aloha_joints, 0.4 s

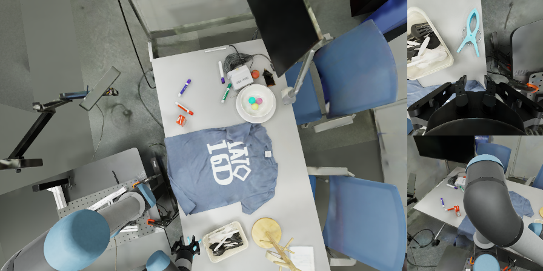R joints -254 -93 139 -126 -79 34, 258 -239 105, 13 23 -97, -94 32 -5, 46. Camera 492 162 1084, 2 6 -100, 94 -35 0
[-4.427, -1.617, 2.434, -2.200, -1.385, 0.592, 0.54]

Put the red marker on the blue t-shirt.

[-4.088, -1.846, 2.560, -2.214, -1.406, 0.741, 0.54]
